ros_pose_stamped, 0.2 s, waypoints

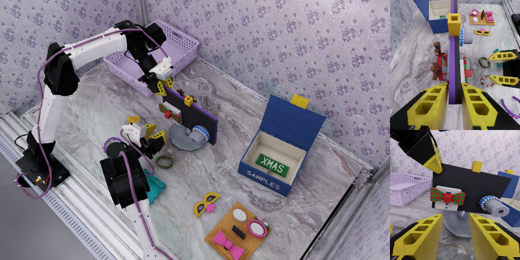R 322 52 108, 100 0 3, -1 -98 19, 42. L 431 113 175, 1 -70 -71, -100 -3 2, 18. Camera -68 -481 1057, 42 38 -82, 67 -74 -1
right_pose: {position: {x: 0.3223, y: 0.0516, z: 0.1082}, orientation: {x: 0.692, y: 0.066, z: 0.716, w: 0.070}}
right_gripper: {position: 0.0419}
left_pose: {position: {x: 0.4308, y: 0.1127, z: 0.1751}, orientation: {x: 0.667, y: -0.640, z: 0.266, w: 0.273}}
left_gripper: {position: 0.0181}

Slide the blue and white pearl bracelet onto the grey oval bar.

right_pose: {position: {x: 0.3313, y: 0.0699, z: 0.1085}, orientation: {x: 0.691, y: 0.019, z: 0.722, w: -0.017}}
right_gripper: {position: 0.0414}
left_gripper: {position: 0.0179}
